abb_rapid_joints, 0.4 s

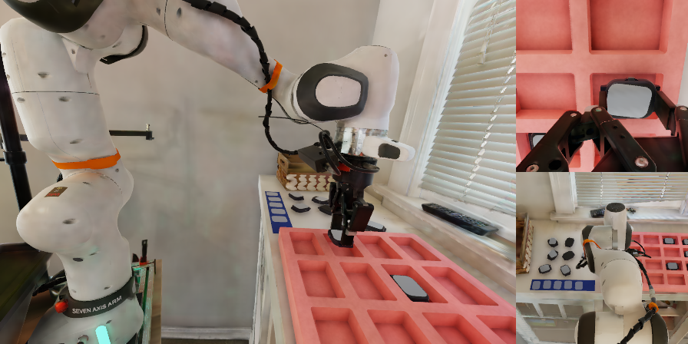R joints -7 -7 -14 -123 -3 117 2, 475 -190 62, -1 -1 -100, 37 93 -2, 52. Camera 150 -474 286, 39 89 -26, 92 -38 7
MoveAbsJ [-7.3,-7.1,-13.6,-123.4,-3.2,116.8,1.9], vmax, fine, tool0;
g_MoveTo 52.0;

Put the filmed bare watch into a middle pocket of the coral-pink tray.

MoveAbsJ [-7.5,-5.8,-14.2,-122.8,-2.2,118.0,0.4], vmax, fine, tool0;
g_MoveTo 12.1;
